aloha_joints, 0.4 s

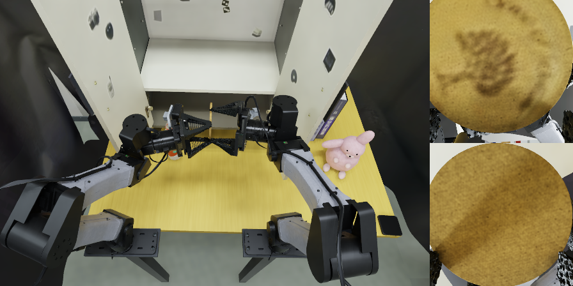R joints 9 63 35 11 -69 103, 250 -34 456, 22 97 -11, -49 1 -87, 89. L joints -21 68 23 47 55 -85, 233 -14 442, 22 -97 2, -10 -1 99, 94. Camera -179 -22 1033, 54 -2 -84, 0 -100 2
[-0.368, 1.188, 0.399, 0.816, 0.963, -1.488, 1.00, 0.150, 1.102, 0.610, 0.193, -1.197, 1.796, 0.95]

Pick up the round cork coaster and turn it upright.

[-0.369, 1.186, 0.402, 0.786, 0.962, -1.490, 1.00, 0.150, 1.102, 0.610, 0.193, -1.197, 1.796, 0.91]
